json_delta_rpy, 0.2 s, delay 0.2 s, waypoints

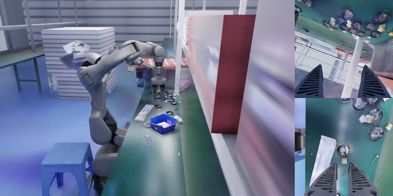R 423 -13 72, 1 -9 -100, 99 11 0, 35. L 376 273 225, 93 -1 -37, -12 94 -33, 119. Camera 494 -1488 625, -9 93 -34, 99 10 0

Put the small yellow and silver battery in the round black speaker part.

{"right": {"position": {"x": 0.9, "y": -3.6, "z": -11.4}, "rotation": {"roll": -0.1, "pitch": -0.1, "yaw": 0.0}, "grip": 0.31}}
